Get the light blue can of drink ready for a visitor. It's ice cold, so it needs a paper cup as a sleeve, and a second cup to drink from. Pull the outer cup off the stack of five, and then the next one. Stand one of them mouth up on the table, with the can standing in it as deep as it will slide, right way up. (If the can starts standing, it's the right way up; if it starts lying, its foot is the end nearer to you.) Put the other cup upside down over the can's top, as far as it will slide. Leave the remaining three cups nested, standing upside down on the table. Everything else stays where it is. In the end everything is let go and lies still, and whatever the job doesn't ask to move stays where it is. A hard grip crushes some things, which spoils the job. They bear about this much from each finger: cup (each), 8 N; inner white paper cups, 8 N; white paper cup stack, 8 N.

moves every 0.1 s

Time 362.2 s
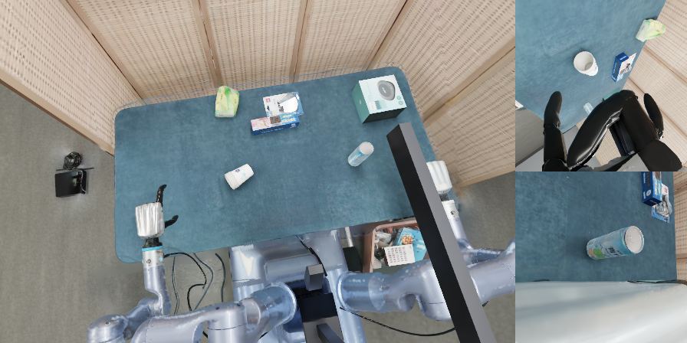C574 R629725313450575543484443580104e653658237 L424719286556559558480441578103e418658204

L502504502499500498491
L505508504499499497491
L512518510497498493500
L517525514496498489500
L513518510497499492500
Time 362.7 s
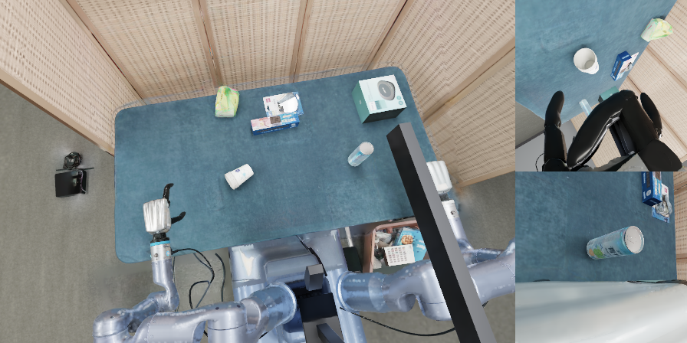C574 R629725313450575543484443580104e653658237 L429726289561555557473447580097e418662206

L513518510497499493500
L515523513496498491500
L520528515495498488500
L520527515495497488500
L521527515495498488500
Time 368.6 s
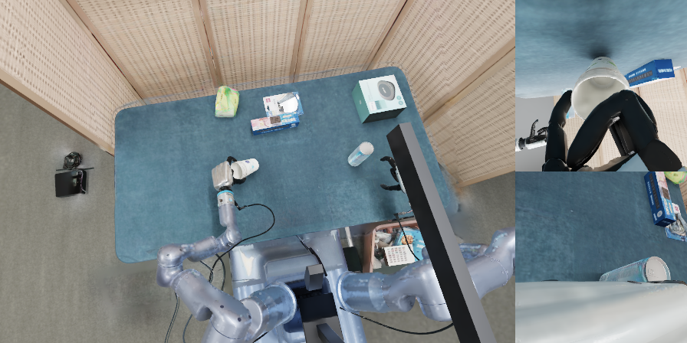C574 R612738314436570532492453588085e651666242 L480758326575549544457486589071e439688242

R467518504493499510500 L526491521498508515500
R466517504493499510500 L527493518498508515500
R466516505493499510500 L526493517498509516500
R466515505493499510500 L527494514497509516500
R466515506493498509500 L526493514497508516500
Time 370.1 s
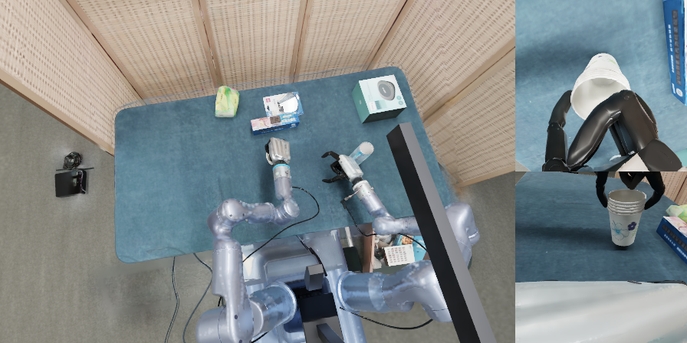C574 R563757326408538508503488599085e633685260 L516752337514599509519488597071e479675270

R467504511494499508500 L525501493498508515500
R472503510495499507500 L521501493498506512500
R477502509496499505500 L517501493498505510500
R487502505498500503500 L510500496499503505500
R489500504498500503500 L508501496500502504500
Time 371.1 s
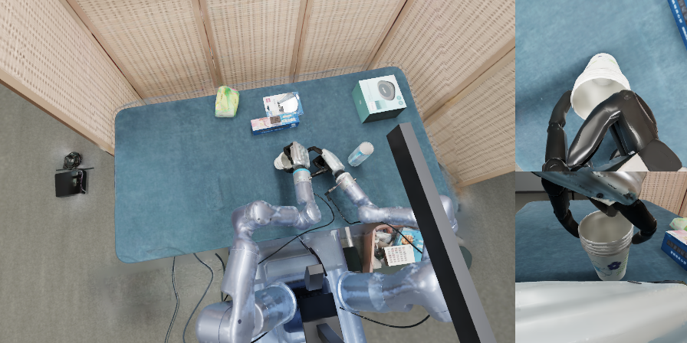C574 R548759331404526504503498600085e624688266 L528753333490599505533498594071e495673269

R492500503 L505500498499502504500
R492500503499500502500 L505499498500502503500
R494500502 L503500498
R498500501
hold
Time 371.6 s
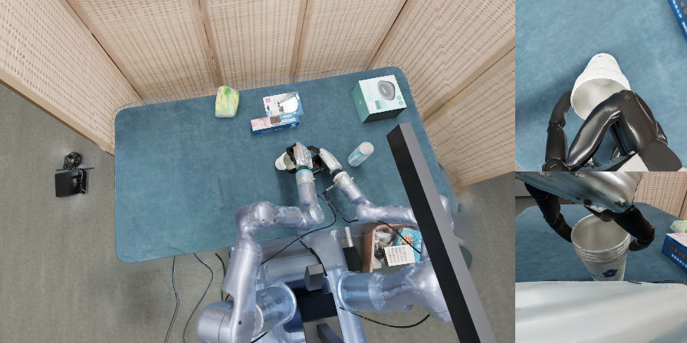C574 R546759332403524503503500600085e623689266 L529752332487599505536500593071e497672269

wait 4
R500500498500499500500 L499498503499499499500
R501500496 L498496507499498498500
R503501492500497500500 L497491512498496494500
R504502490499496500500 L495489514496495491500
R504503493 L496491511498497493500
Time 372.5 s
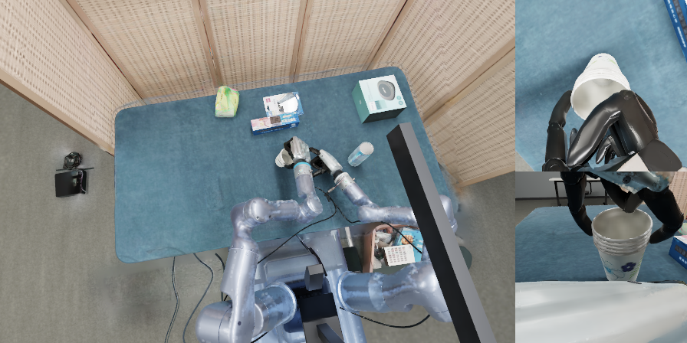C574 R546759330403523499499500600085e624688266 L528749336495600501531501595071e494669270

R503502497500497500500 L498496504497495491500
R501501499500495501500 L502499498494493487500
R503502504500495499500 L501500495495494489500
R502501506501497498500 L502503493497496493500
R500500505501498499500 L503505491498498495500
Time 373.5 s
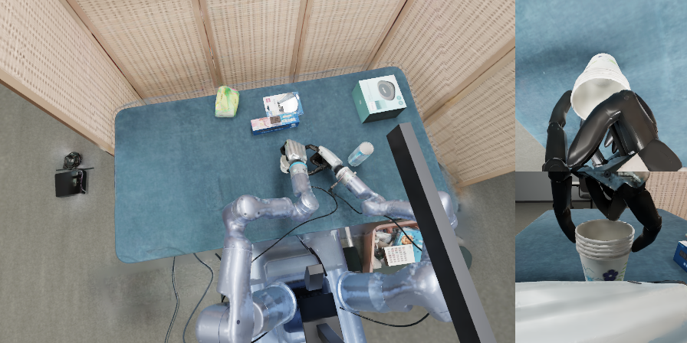C574 R546758333403521491491500600085e623686268 L529751331515599493521504598071e488669271

R501502503 L502502496
hold
hold
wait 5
R490505498500500500488 L500502501
R481510497500500500488 L500504501
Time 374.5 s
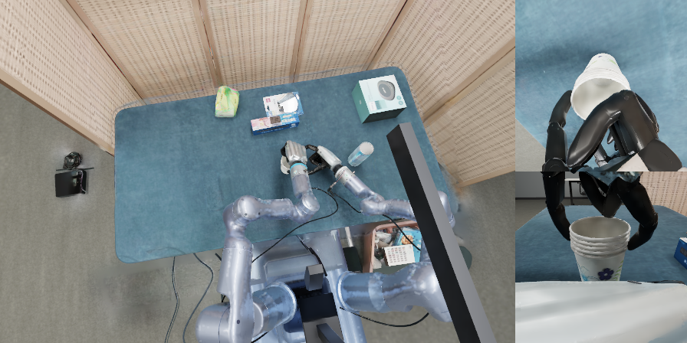C574 R544760333403523491490500600077e621687269 L529752331516599493520503598071e488669271

R484506497500500500495 L500504500
R487504500 L500504499500500499500
R487505501 L499504500
R484506499 L499504499
R492503500 L500503499
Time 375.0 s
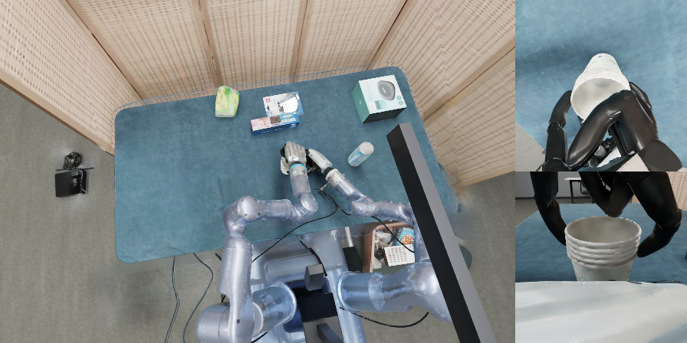C574 R537764332403523490490500600074e616692269 L529753331517598494520503598071e488670271

R494501501 L500502500
R494502501 L500503500
R492502500 L500503500
R493502501 L500503499
R493502501 L500502500
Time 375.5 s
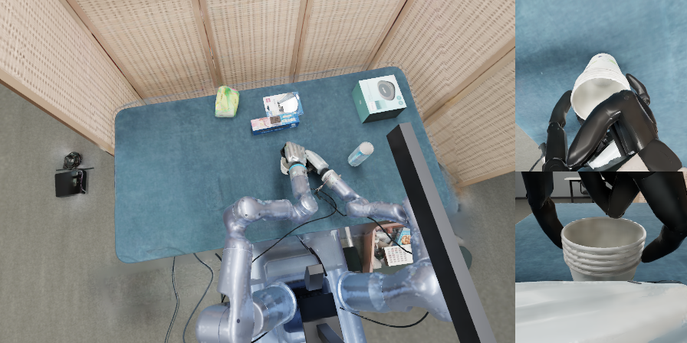C574 R533765331403523490490500600074e613693269 L529754331517598494520503598071e488671271

R493502501 L500502500
R495501501
R498500501
hold
hold
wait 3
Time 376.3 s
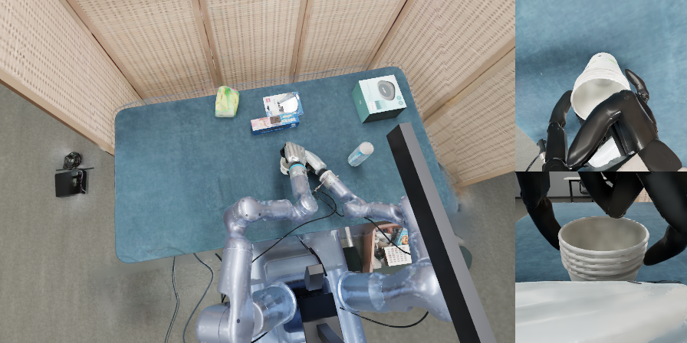C574 R532766331403523491490500600074e612694269 L529755331517598494520503598071e488671271

L500501499500500500526
L500501500500500500526
L500500500500500500515
L499500500501500500505
hold
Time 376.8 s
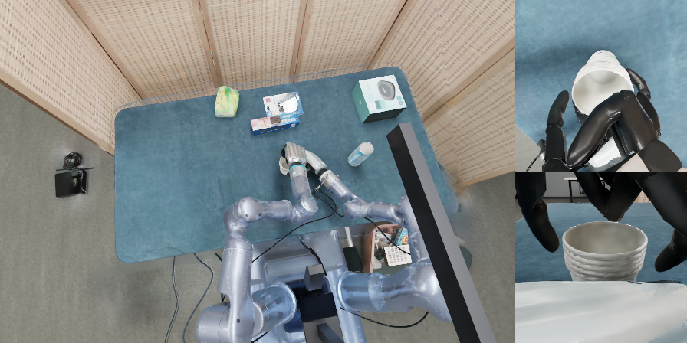C574 R532766331403523491491500600074e612694269 L530755331517598494520503598088e489672270

hold
hold
L500501500501500505500
L500501500503500510500
L502502499504500511500
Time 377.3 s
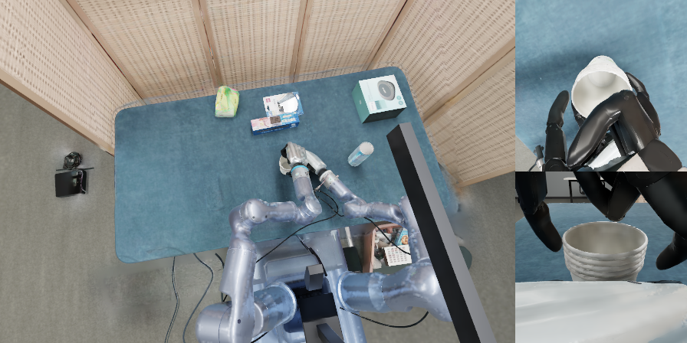C574 R532766331403523491491500600074e612694269 L529755331510599496520502598088e492672270

L501503499504500511500
L500502499503500507500
hold
hold
hold
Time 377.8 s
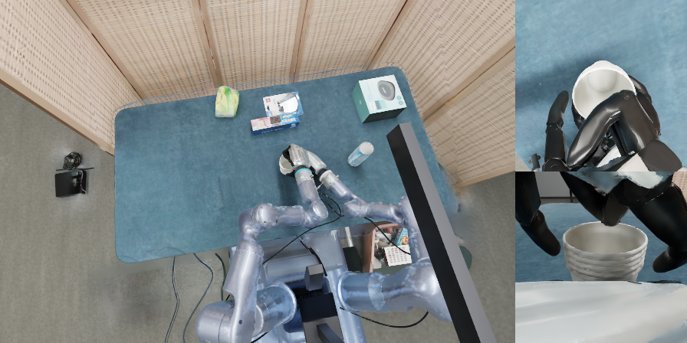C574 R532766331403523491491500600074e611694269 L529756331500600500520500598088e498675267

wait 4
R499500502 L499500501
R498500503 L498500502
R498500503 L498500501
R498500502
R499500501
hold
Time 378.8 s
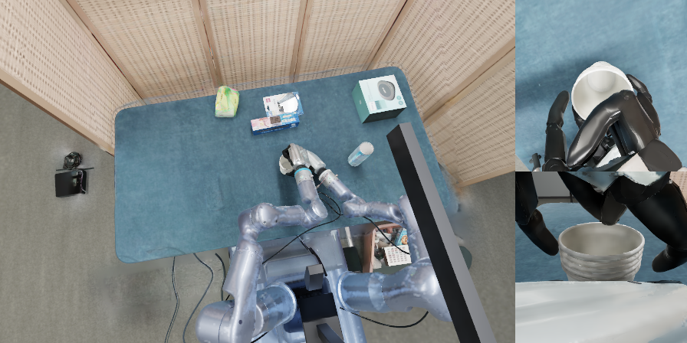C574 R531766332403523491491500600074e611694269 L529756331500600500520500598088e498675267

R500500500500500500487 L499500500500500500478
R500500500500500500487 L500500500500500500478
R500500500500500500495 L500500500500500500489
hold
hold
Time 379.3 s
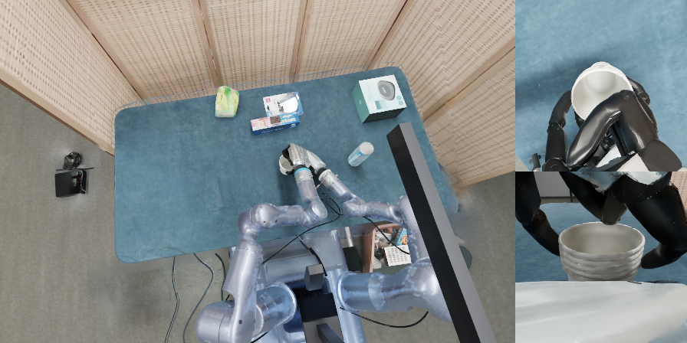C574 R531766332403523491490500600063e611694269 L529756331500600500520500598072e498674268

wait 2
L500497500
L500494500
L500486500
L500479501
L500472501
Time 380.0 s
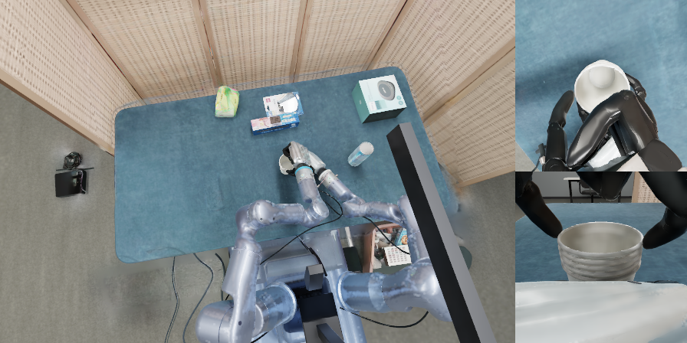C574 R531766332403523491491500600063e611694269 L529750331500600500520500598072e497670269

L499469501
L500480501
L500482502
L500482499e498483503
L500479501
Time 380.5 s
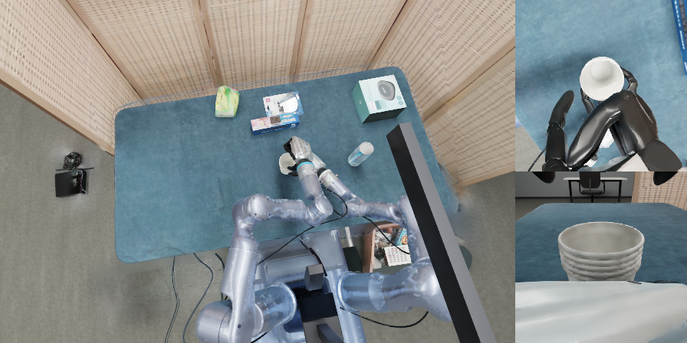C574 R531766332403523491491500600063e611694269 L529739331500600500520500598072e495663272

L500487501
L500490501
L500490500
L500490500
L500491500
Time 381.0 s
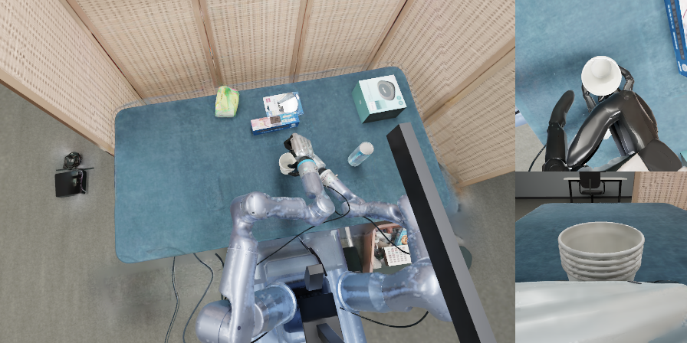C574 R531766332403523491491500600062e611694269 L528734331500600500520500598072e494659272

L501492500
L501494500
L500495500
L500494500
L500495501
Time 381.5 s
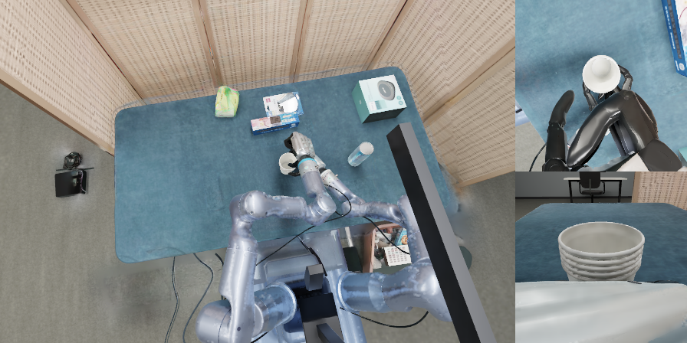C574 R531766332403523491491500600062e611694269 L528731331500600500520500598072e493657272

Re498497504 L501497500
Re498497504
hold
hold
hold
L500513500500500500515
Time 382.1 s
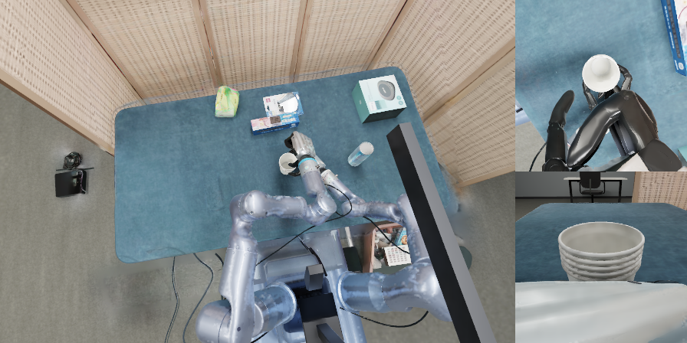C574 R531766332403523491490500600062e610694270 L529731332500600501520499598072e493657272

L500525500500500500515
L499534498499501500507
L500533499
L499520500
L500518499
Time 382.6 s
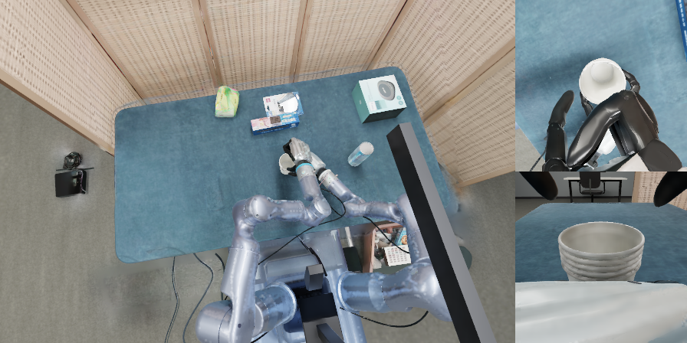C574 R531766332403523491490500600062e610694270 L528743331500600500520500598075e495665271

L500519501
L500522498
L501512499
L500510500
L500510501
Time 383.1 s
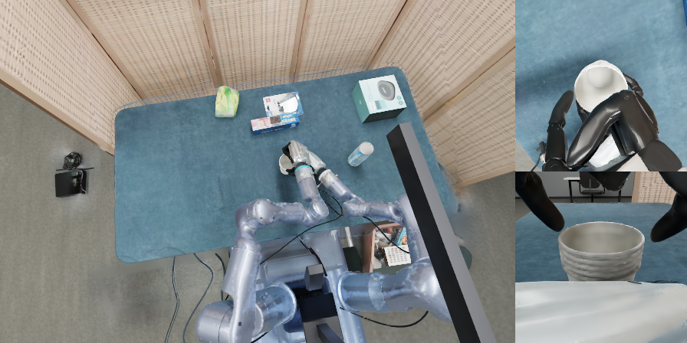C574 R531766332403523491491500600062e610694270 L528750332500600500520500598075e497670270

L500512499
L500510499
L500511498
L500513497e506502498
L500515496e506502498
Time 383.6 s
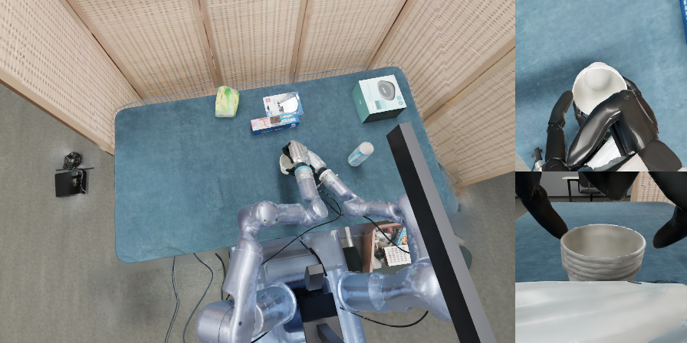C574 R532766333403523492491500600062e610694270 L529752333500600503520497598076e498671269

R498499499 L499515495
R497499498 L499514494497500500500
R497499498 L500500500500500500500
R497499498
R497499497 L500498496
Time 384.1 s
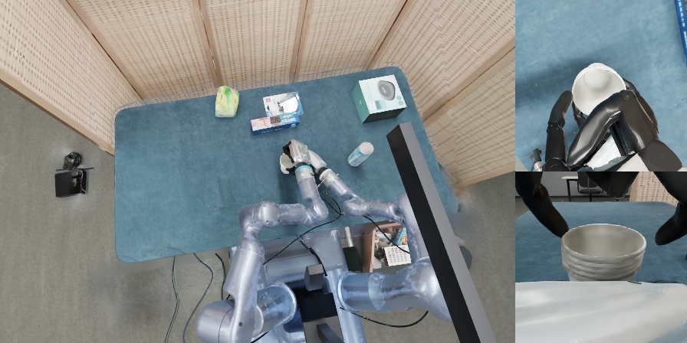C574 R532766333403523492491499600062e610694270 L529751333499600504521496598077e499671268

R497499497 L500499495
R497500497 L500501497
R498500499
hold
L501502499
L501499498498500499517
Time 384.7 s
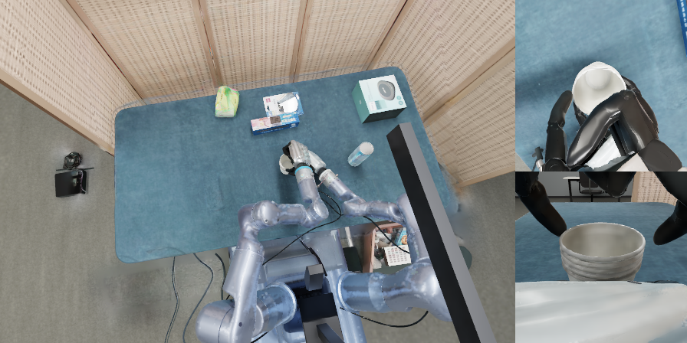C574 R531766332403523491491499600062e610694270 L529750332499600503520497598080e499670269

L501495497496500499517
L500496499497500499511
L500497501499499500505
hold
hold
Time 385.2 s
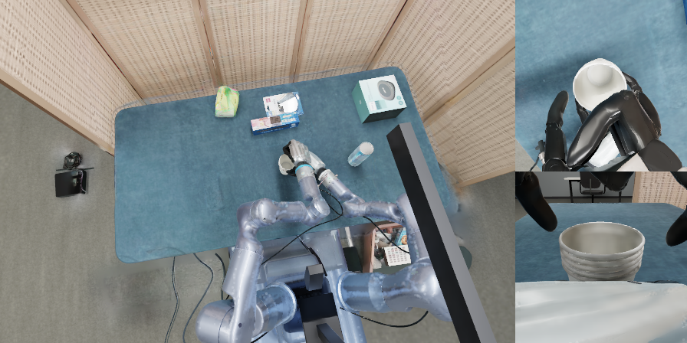C574 R531766332403523491490500600062e610694270 L529749332500600499520501598090e498668270

hold
hold
hold
L499505500
L499509499
L499511498
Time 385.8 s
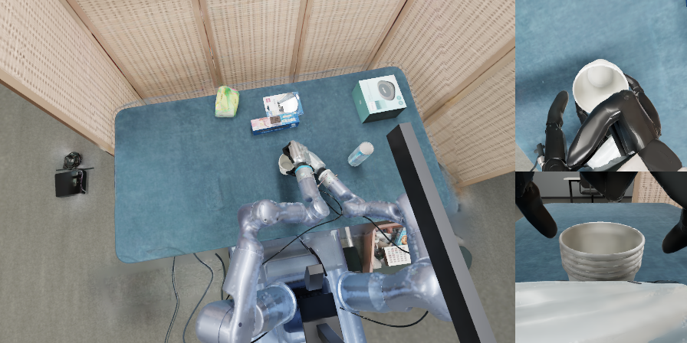C574 R531766332403523491490500600062e610694270 L529752332500600500520500598090e499669269

L499507499
L499506500
L499506500
L499508498
L499508499
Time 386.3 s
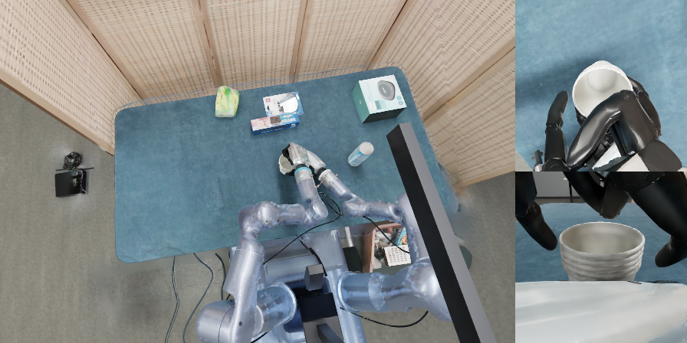C574 R531766332403523491490500600062e610694270 L528755331500600500520500598090e499671268

L499507499
L500503500
Le503496501
Le502495501
hold
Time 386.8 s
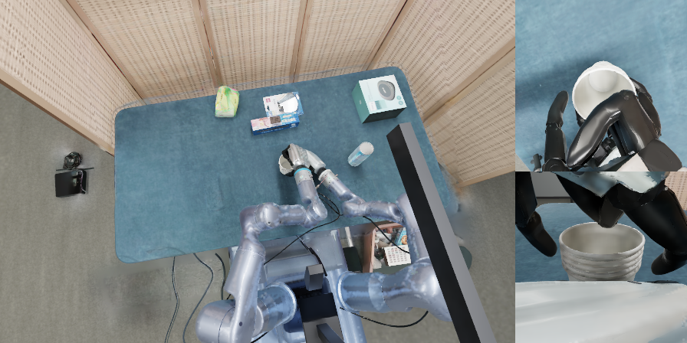C574 R531766332403523491490500600062e610694270 L528756331500600499520501598090e500672268

hold
hold
L499499501
L499498502
hold
hold
